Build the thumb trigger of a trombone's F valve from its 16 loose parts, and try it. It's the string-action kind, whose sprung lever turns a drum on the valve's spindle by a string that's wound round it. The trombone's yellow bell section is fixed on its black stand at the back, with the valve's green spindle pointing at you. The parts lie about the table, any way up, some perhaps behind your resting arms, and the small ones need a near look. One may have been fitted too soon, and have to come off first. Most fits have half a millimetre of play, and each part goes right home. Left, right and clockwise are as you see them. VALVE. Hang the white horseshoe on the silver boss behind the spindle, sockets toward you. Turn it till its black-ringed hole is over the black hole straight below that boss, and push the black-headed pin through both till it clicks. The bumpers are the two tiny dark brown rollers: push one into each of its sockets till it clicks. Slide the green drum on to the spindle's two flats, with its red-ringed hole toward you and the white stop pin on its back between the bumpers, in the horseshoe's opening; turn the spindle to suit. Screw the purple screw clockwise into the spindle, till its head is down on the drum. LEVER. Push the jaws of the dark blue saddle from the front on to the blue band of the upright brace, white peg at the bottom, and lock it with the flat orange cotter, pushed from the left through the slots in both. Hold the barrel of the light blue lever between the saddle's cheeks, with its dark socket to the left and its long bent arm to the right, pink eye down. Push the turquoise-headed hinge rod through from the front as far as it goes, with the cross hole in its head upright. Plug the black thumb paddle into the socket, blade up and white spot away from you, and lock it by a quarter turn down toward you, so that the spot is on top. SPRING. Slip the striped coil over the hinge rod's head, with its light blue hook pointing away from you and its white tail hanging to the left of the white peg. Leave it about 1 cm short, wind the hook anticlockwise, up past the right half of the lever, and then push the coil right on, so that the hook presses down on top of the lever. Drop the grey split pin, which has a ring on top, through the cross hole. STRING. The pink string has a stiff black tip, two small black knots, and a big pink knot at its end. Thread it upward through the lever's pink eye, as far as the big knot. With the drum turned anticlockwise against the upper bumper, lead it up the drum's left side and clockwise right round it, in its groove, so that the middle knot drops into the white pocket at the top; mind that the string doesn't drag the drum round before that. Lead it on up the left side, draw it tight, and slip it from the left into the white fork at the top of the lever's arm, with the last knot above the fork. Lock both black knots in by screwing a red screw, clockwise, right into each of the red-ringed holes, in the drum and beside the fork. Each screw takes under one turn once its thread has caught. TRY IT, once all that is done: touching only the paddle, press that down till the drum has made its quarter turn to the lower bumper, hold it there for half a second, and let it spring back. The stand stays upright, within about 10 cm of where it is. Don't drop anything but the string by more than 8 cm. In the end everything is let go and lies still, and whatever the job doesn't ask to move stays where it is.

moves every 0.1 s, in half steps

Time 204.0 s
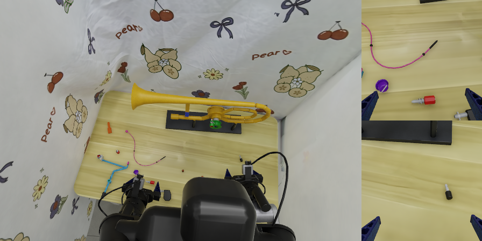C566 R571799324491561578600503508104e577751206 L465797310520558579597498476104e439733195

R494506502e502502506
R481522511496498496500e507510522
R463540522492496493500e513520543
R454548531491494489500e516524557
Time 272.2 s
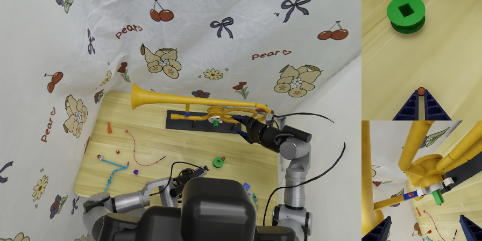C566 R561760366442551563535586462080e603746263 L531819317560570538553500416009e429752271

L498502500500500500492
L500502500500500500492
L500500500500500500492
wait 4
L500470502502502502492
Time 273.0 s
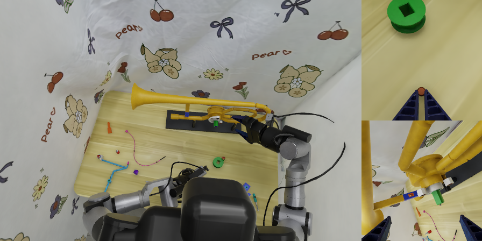C566 R561760366442551563535586462080e603746263 L530819317560571538553500415009e429752272

L500440504
L509430519512508505492
L512438531523514511492
L512444535527516512492
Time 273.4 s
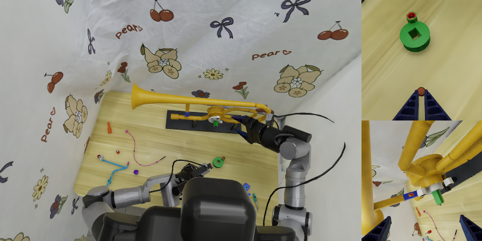C566 R561760366442551563535586462080e603746263 L532806321558570541547513413009e429749277

L512448535529518514492
L512452537531520516492
L514452539531520516492
L514456537529518516492
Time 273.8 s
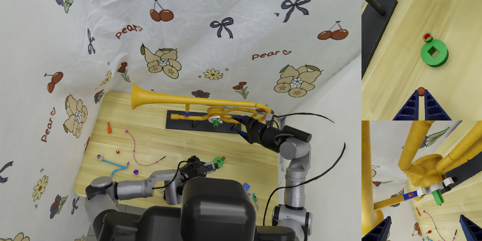C566 R561760366442551563535586462080e603746263 L534797329556567549531537413009e432745285

L514458537529518514492e516488527
L514460537531520514492e511488523
L513460539531518516492
L513466539529518516492
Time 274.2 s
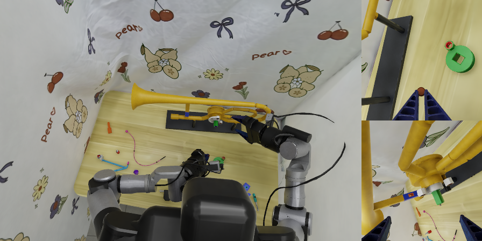C566 R561760366442551563535586462080e603746263 L536789337556562555514559420009e434742291

L512468537529518516492
L511468539529518516492
L513470539529518516492
L513470539531518516492
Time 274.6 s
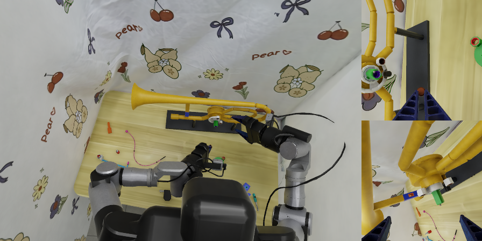C566 R561760366442551563535586462080e603746263 L539782345556556561495575435009e436737297

L512474537531520516492
L512476537529520516492
L511476539529518516492
L511478539531518516492
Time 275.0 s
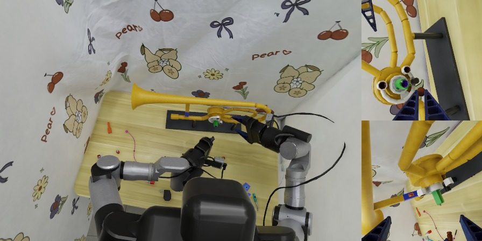C566 R561760366442551563535586462080e603746263 L541777353559549564477586455009e437732301

L510480537529518516492
L512484537529518516492
L513484539531518516492e504490508
L505494522517510509492e500498502
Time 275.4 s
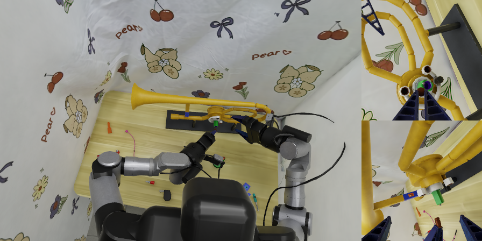C566 R561760366442551563535586462080e603746263 L544774360562543566463590477009e438729304

L505494520512508507492
L509490523519512509492
L506492526519512509492
L503498514510506505492
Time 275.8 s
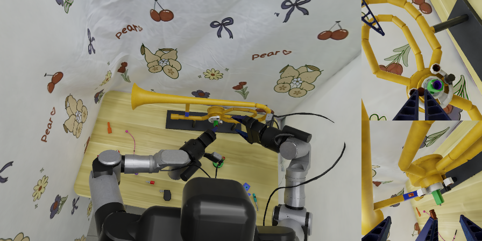C566 R561760366442551563535586462080e603746263 L545772365565539566457590490009e439728305

L503498512508504505492
L507496510508506505492
L505494512510506505492
L505496510510506505492
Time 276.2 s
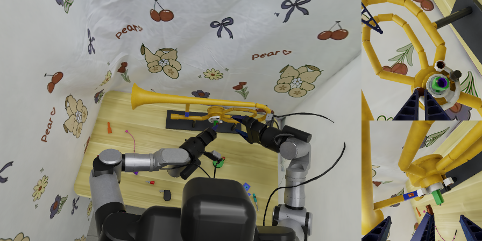C566 R561760366442551563535586462080e603746263 L545772367565537566453588497009e439727306

L505498510508506503492
L505496510508506503492
L503496510506504504492
L502498506
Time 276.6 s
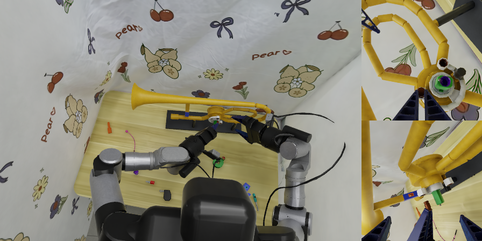C566 R561760366442551563535586462080e603746263 L546771369567535566451587503009e439727306

hold
hold
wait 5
L500500506
L501500510502502500492
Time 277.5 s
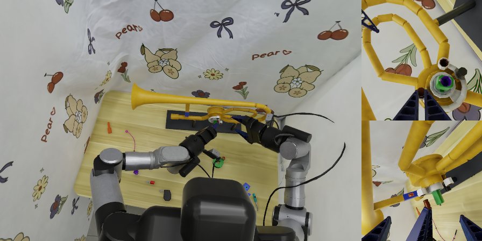C566 R561760366442551563535586462080e603746263 L546771369567535565451587504009e440726306

L501500512
L499500508
L501498508
L501498508
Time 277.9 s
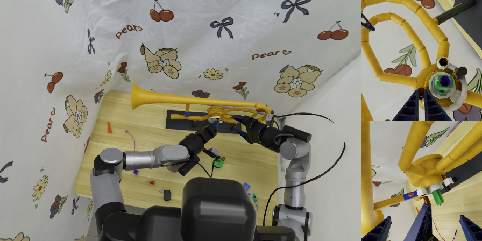C566 R561760366442551563535586462080e603746263 L546772371567535565450587505009e440726306

L501498508
L501496508
L501496508
L501496508
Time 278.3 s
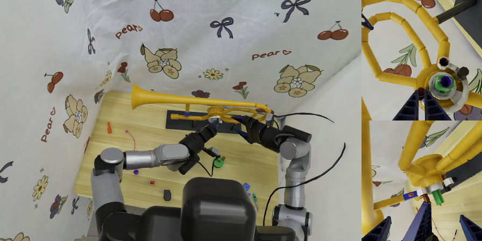C566 R561760366442551563535586462080e603746263 L547772372568535565450587505009e440726306

L499496508
L497496508
L497496508
L497496508
L497494508
L495494508
L495494508
L495494508
L495494508
L495492508
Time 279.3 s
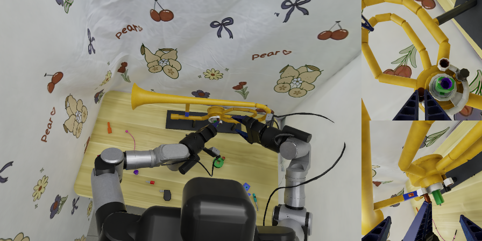C566 R561760366442551563535586462080e603746263 L547772372568535564451587505009e441726306

L497494508
L499496508
L498498506
L496498506
